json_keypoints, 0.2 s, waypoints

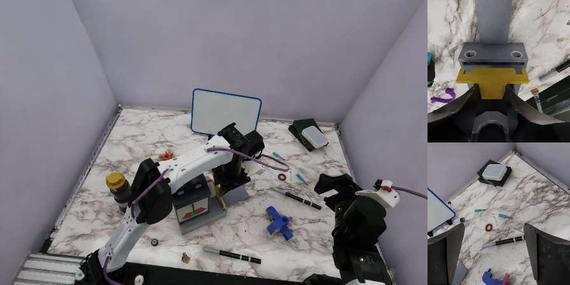R 272 -349 225, 92 -34 -18, -38 -82 -42, 87. L 287 -9 118, 3 -5 -100, -87 -49 0, 38. Camera -77 5 810, 63 4 -78, 9 -100 3
{"right": {"points": [161.2, -308.6, 247.3, 292.6, -305.0, 247.7, 251.5, -393.0, 202.8]}, "left": {"points": [284.0, -3.2, 237.5, 262.2, -23.3, 117.7, 312.3, 5.0, 117.7]}}

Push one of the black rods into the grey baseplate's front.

{"right": {"points": [161.2, -308.6, 247.4, 292.6, -305.0, 247.9, 251.5, -393.1, 203.1]}, "left": {"points": [285.0, -3.4, 239.3, 271.4, -19.9, 119.5, 306.6, 0.1, 119.6]}}
